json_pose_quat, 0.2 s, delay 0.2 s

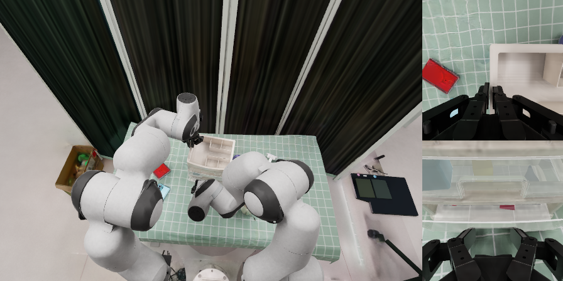R 395 34 28, 65 -7 -76, -11 -99 0, 54. L 527 124 236, 0 1 -100, -10 -99 -1, 5. Camera -89 -6 1210, 56 3 -83, 8 -100 2
{"right": {"position": [0.395, 0.034, 0.028], "rotation": [0.018, 0.936, -0.050, 0.349], "gripper": 0.054}, "left": {"position": [0.527, 0.124, 0.236], "rotation": [0.003, -0.999, 0.052, 0.000], "gripper": 0.005}}

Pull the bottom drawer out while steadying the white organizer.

{"right": {"position": [0.333, 0.042, 0.032], "rotation": [0.013, 0.954, -0.049, 0.297], "gripper": 0.085}, "left": {"position": [0.528, 0.124, 0.237], "gripper": 0.000}}
